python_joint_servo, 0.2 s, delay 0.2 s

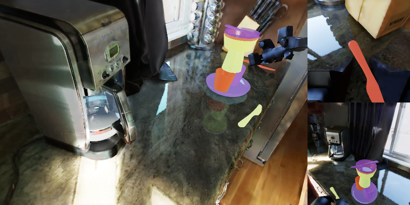R joints -59 143 122 -23 -21 -19, 388 -519 14, 66 -39 -64, -51 -86 1, 36. Camera 188 545 427, 52 -60 -60, -75 -66 2
arm.servo_j([-1.024, 2.491, 2.122, -0.394, -0.367, -0.338])
arm.gripper.move(0.036)

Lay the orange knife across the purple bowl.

arm.servo_j([-1.024, 2.488, 2.115, -0.388, -0.368, -0.338])
arm.gripper.move(0.020)
